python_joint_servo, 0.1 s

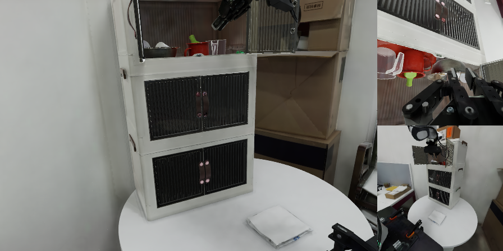R joints 23 -12 -18 -132 46 162 -60, 628 62 666, 69 34 -64, -43 90 1, 22. Camera 7 499 591, 85 -44 -29, -47 -88 -5
arm.servo_j([0.410, -0.216, -0.311, -2.307, 0.795, 2.823, -1.048])
arm.gripper.move(0.022)

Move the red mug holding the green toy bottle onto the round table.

arm.servo_j([0.520, -0.049, -0.370, -2.154, 1.196, 2.989, -1.450])
